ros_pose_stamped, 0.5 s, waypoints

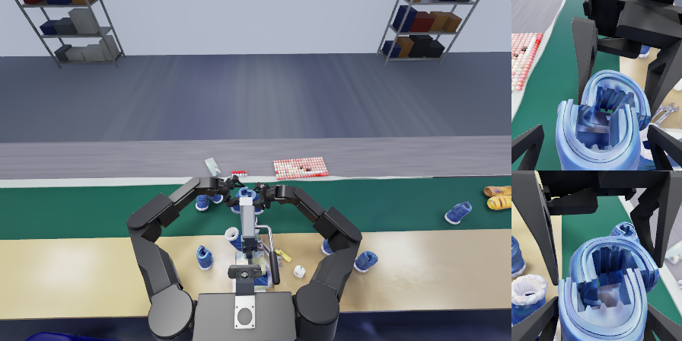R 508 -21 282, 20 87 -46, 98 -17 11, 63. L 524 19 292, 7 -86 -51, -100 -7 -2, 91. Camera -115 -26 1227, 64 -2 -77, -3 -100 0
right_pose: {position: {x: 0.5078, y: -0.0206, z: 0.2819}, orientation: {x: -0.633, y: -0.572, z: -0.427, w: 0.299}}
right_gripper: {position: 0.0630}
left_pose: {position: {x: 0.5242, y: 0.0186, z: 0.2920}, orientation: {x: 0.634, y: -0.595, z: 0.367, w: 0.331}}
left_gripper: {position: 0.0908}

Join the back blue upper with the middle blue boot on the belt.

right_pose: {position: {x: 0.5592, y: -0.0679, z: 0.2800}, orientation: {x: -0.668, y: -0.535, z: -0.439, w: 0.273}}
right_gripper: {position: 0.0222}
left_pose: {position: {x: 0.5105, y: 0.0827, z: 0.3166}, orientation: {x: 0.638, y: -0.597, z: 0.360, w: 0.327}}
left_gripper: {position: 0.0917}
